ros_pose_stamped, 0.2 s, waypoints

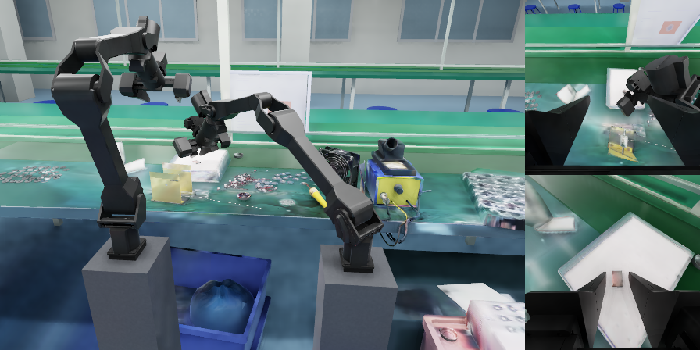R 470 210 69, 49 47 -73, 69 -72 0, 33. L 352 261 273, 74 3 -67, 3 -100 -1, 86. Camera -655 -105 462, 92 8 -38, 8 -100 0
right_pose: {position: {x: 0.4696, y: 0.2096, z: 0.0689}, orientation: {x: -0.862, y: -0.349, z: -0.341, w: 0.137}}
right_gripper: {position: 0.0326}
left_pose: {position: {x: 0.3517, y: 0.2611, z: 0.2732}, orientation: {x: -0.913, y: -0.009, z: -0.407, w: 0.010}}
left_gripper: {position: 0.0860}

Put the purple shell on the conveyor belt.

right_pose: {position: {x: 0.4694, y: 0.2095, z: 0.0782}, orientation: {x: -0.861, y: -0.352, z: -0.340, w: 0.137}}
right_gripper: {position: 0.0555}
left_pose: {position: {x: 0.3516, y: 0.2613, z: 0.2736}, orientation: {x: -0.913, y: -0.010, z: -0.408, w: 0.010}}
